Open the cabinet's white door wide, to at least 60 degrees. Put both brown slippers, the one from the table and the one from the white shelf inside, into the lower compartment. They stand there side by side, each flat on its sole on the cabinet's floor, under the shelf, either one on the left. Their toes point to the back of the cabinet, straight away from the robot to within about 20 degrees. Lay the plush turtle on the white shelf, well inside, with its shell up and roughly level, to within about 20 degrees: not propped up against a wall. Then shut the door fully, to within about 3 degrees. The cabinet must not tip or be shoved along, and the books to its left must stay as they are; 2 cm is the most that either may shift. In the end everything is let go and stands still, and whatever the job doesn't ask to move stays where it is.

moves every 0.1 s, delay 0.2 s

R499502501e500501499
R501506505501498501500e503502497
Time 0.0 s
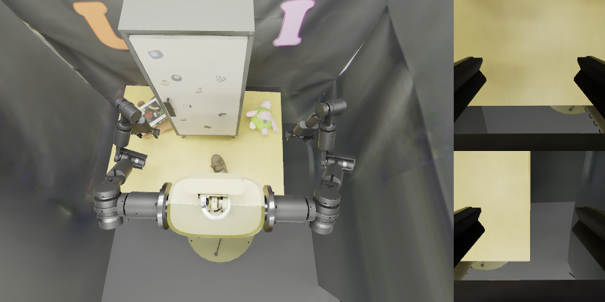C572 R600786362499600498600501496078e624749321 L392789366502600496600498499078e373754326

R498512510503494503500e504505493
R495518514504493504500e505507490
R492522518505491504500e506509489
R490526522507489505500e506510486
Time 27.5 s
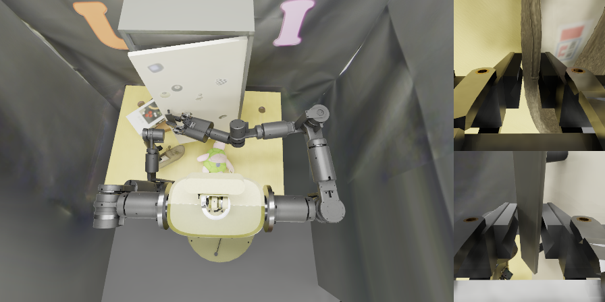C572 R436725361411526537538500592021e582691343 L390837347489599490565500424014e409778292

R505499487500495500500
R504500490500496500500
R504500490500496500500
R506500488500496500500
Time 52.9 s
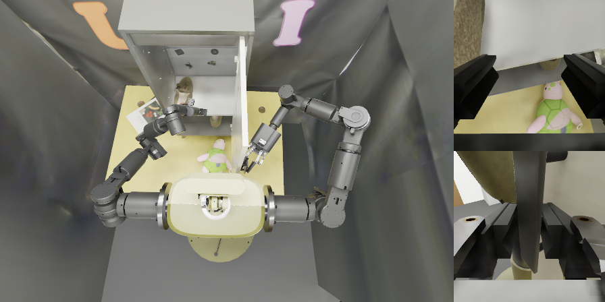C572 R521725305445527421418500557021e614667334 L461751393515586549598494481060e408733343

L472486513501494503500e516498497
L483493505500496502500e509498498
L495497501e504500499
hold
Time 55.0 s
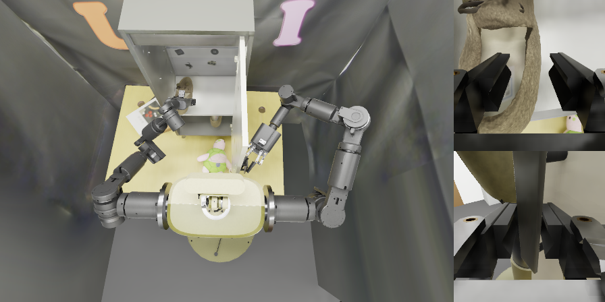C572 R521725305445527421418500557021e614667334 L449755408508580560599500487037e402741340

L500512504e489502499
L500510504
L504505502500500500486
L507501501500500500486
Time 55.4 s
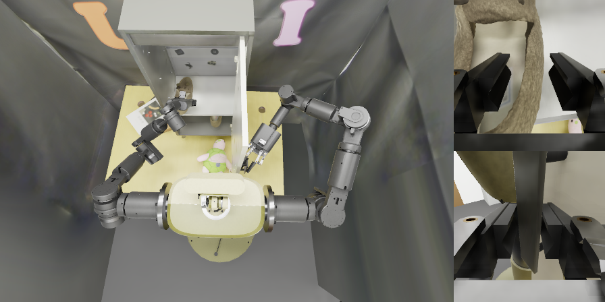C572 R521725305445527421418500557021e614667334 L449760410508580560599500487037e399742340

L504500500500500500466
L501500500500500500478
L500500500500500500480
L500500500500500500481
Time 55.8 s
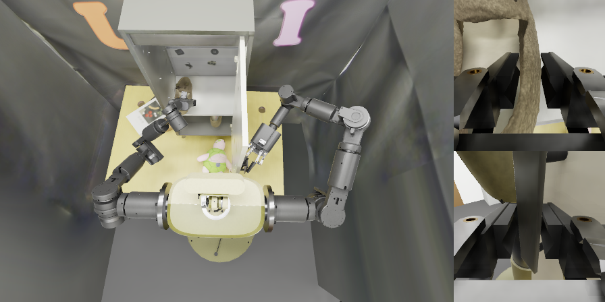C572 R521725305445527421418500557021e614667334 L450761411508580560599500487020e400742339

L500500500500500500481
L502495498
L503489496
L503487495
L502492498
L502492498e498492504
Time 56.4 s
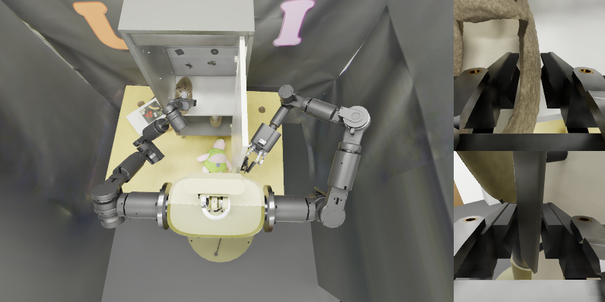C572 R521725305445527421418500557021e614667334 L451759409508580559599500487020e401741340

L502488496e499489506
L503486496
L502492498
L501497499
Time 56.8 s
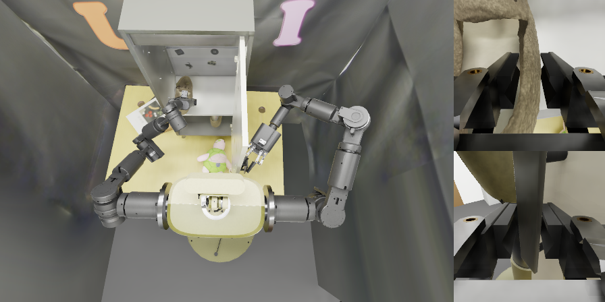C572 R521725305445527421418500557021e614667334 L452754408508580559599500487020e402738342

hold
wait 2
L503499498500501499490e500499500
L511498491498502498490e502495502
L521497481495503497490e506489504
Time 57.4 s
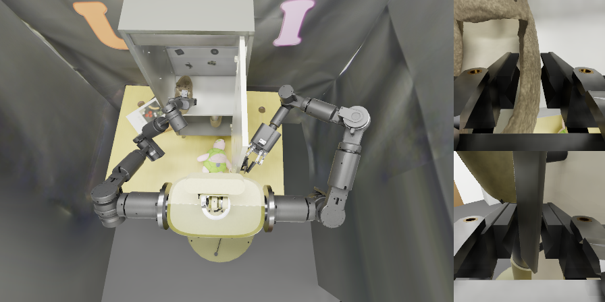C572 R521725305445527421418500557021e614667334 L452753407508580559599500487020e403736342

L529495471493505496490e509485506
L533492461491506496490e512480507
L533492454490506498490e513477507
L530492448490507500490e514475507
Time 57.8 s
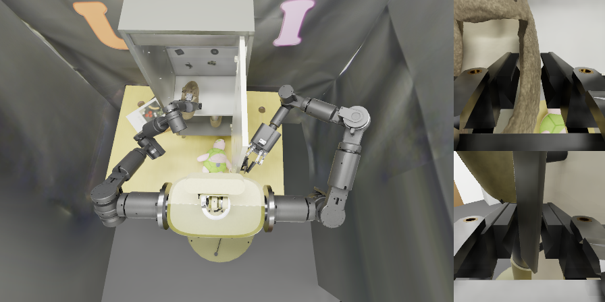C572 R521725305445527421418500557021e614667334 L462751397515584552598493482020e405731344

L524491444490508502490e514474506
L517491444490508503490e514474505
L509493446491507505490e514475503
L502494451493506507490e513476502
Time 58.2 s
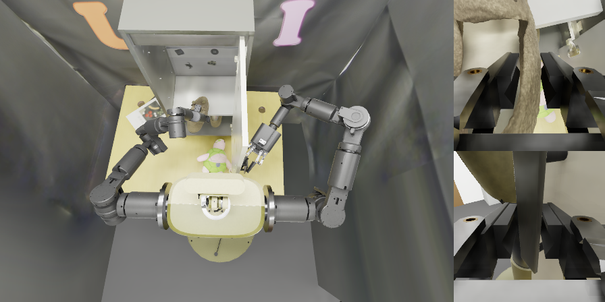C572 R521725305445527421418500557021e614667334 L473748374519591536596490474020e411721347

L497495458495505507490e512478501
L494495466496504507490e510481500
L494496475497503506490e508486500
L496498486499502503490e505492500
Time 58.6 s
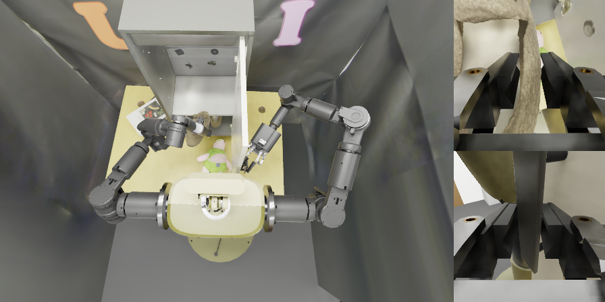C572 R521725305445527421418500557021e614667334 L473745354513596526595496468020e416712348

L499499495e501497500
hold
hold
hold
